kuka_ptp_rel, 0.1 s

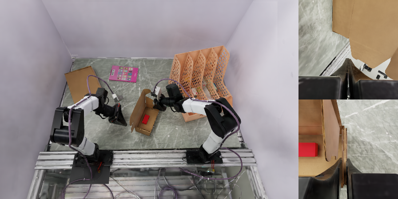R joints 31 99 47 9 -30 -24, 308 -35 46, 29 75 -59, 93 -36 0, 8. L joints -7 88 45 -47 55 0, 175 139 90, -11 -82 -56, -7 -55 83, 0. Camera -183 45 949, 51 -5 -86, -2 -100 4

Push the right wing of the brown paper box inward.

R: GRIP(0.0)
L: PTP_REL {A1 -0.49, A2 -0.70, A3 -0.55, A4 0.83, A5 0.04, A6 -0.82}
